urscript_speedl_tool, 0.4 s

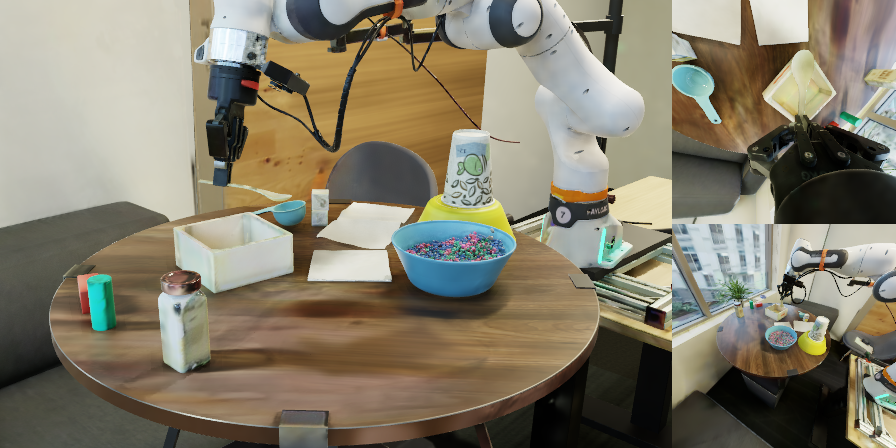R -174 298 1090, -13 96 -24, -17 -26 -95, 9. Camera 431, 0 32 95, 100 0 0

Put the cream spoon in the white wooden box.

speedl(in_tool([-0.003, 0.037, 0.026, -0.03, -0.16, -0.09]), a=5)
rq_move(255)
